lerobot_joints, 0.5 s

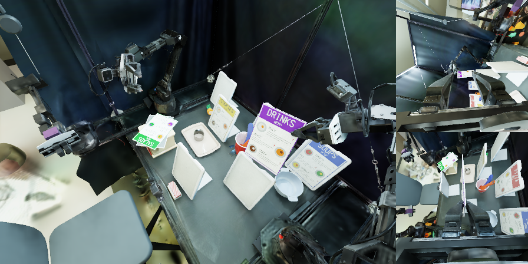R joints -69 -33 12 51 99 -49, 104 -241 398, -23 72 -66, 96 4 -29, 1. L joints -81 -35 43 99 80 -26, -174 222 417, -4 -99 13, -27 -11 -96, 46. Camera -306 -332 772, 37 53 -77, 82 -58 0
{"right_j1.pos": -68.6, "right_j2.pos": -32.7, "right_j3.pos": 12.4, "right_j4.pos": 51.0, "right_j5.pos": 98.8, "right_j6.pos": -48.6, "right_grip.pos": 2, "left_j1.pos": -81.1, "left_j2.pos": -34.7, "left_j3.pos": 42.7, "left_j4.pos": 98.8, "left_j5.pos": 79.6, "left_j6.pos": -26.0, "left_grip.pos": 74}

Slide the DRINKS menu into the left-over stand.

{"right_j1.pos": -68.0, "right_j2.pos": -33.7, "right_j3.pos": 14.1, "right_j4.pos": 50.7, "right_j5.pos": 98.0, "right_j6.pos": -49.6, "right_grip.pos": 0, "left_j1.pos": -81.1, "left_j2.pos": -34.7, "left_j3.pos": 42.7, "left_j4.pos": 98.8, "left_j5.pos": 79.6, "left_j6.pos": -26.0, "left_grip.pos": 75}
